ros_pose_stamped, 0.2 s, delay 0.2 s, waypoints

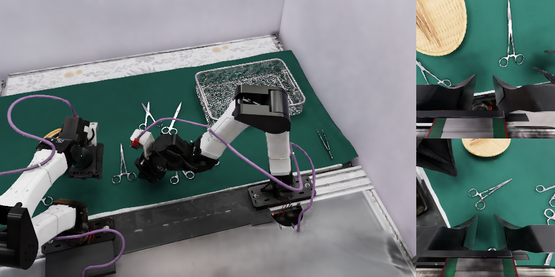R 161 96 42, 48 74 -48, 84 -54 3, 41. L 162 248 63, 45 -10 -89, -22 -98 1, 43. Camera -510 49 1008, 60 -14 -78, -23 -97 0
right_pose: {position: {x: 0.1608, y: 0.0963, z: 0.0421}, orientation: {x: -0.750, y: -0.419, z: -0.454, w: 0.237}}
right_gripper: {position: 0.0411}
left_pose: {position: {x: 0.1621, y: 0.2475, z: 0.0634}, orientation: {x: 0.966, y: -0.105, z: 0.236, w: 0.028}}
left_gripper: {position: 0.0435}

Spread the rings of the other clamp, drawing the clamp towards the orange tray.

right_pose: {position: {x: 0.1522, y: 0.1048, z: 0.0550}, orientation: {x: -0.710, y: -0.429, z: -0.479, w: 0.288}}
right_gripper: {position: 0.0422}
left_pose: {position: {x: 0.1683, y: 0.2146, z: 0.0534}, orientation: {x: 0.965, y: -0.058, z: 0.255, w: 0.015}}
